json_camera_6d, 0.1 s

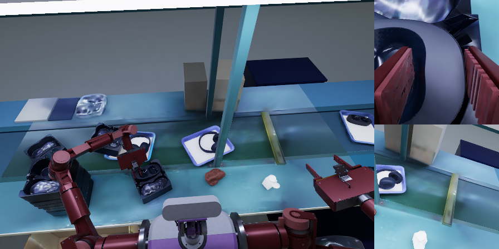R 481 139 694, -9 -45 89, 94 -33 -7, 92. L -303 311 1203, 22 94 26, -88 31 -37, 31. Camera 1215, -1 -65 -76
{"right": {"position": [0.481, 0.139, 0.694], "rotation": [-0.326, -0.827, -0.458, 0.941, -0.331, -0.071], "gripper": 0.092}, "left": {"position": [-0.303, 0.311, 1.203], "rotation": [0.430, 0.142, -0.892, -0.876, 0.306, -0.374], "gripper": 0.031}}

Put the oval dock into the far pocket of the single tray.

{"right": {"position": [0.481, 0.139, 0.694], "rotation": [-0.325, -0.828, -0.458, 0.941, -0.330, -0.072], "gripper": 0.092}, "left": {"position": [-0.303, 0.311, 1.203], "rotation": [0.430, 0.142, -0.892, -0.876, 0.307, -0.373], "gripper": 0.053}}
